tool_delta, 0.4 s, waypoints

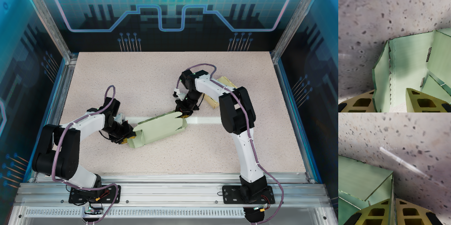R 47 929 512, -40 87 -28, 82 48 32, 1. L -173 923 404, 43 90 4, 84 -41 35, 23. Camera 946, 0 86 50, 100 0 0

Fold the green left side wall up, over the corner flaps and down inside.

R500500500500500500499 L506495496496503502477
